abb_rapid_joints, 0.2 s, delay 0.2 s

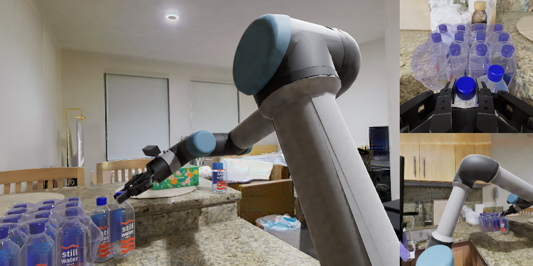R joints -201 -68 90 -101 -30 -102, 682 111 190, 21 84 -50, 97 -25 -1, 27. Camera 35 426 357, 71 -70 2, -70 -71 -2
MoveAbsJ [-200.9,-67.8,89.6,-100.6,-30.4,-102.3], vmax, fine, tool0;
g_MoveTo 27.3;

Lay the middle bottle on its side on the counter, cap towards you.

MoveAbsJ [-200.9,-68.3,89.1,-99.9,-30.5,-102.2], vmax, fine, tool0;
g_MoveTo 0.2;
